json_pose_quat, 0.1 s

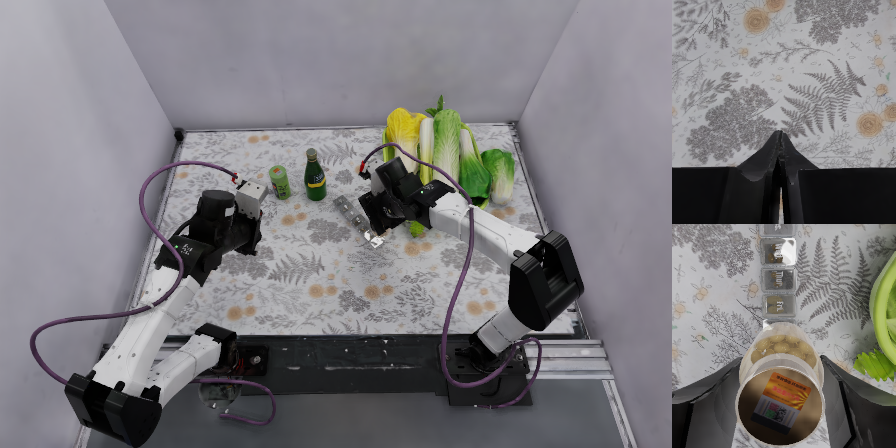R 311 -78 133, 49 34 -80, 58 -82 1, 51. L 238 212 194, 69 -31 -66, -42 -91 0, 0. Camera -197 11 943, 52 3 -85, 0 -100 -3
{"right": {"position": [0.311, -0.078, 0.133], "rotation": [0.091, -0.904, -0.290, -0.299], "gripper": 0.051}, "left": {"position": [0.238, 0.212, 0.194], "rotation": [0.087, 0.889, -0.196, 0.405], "gripper": 0.000}}

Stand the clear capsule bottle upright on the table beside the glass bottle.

{"right": {"position": [0.329, -0.038, 0.140], "rotation": [0.109, -0.893, -0.303, -0.314], "gripper": 0.010}}
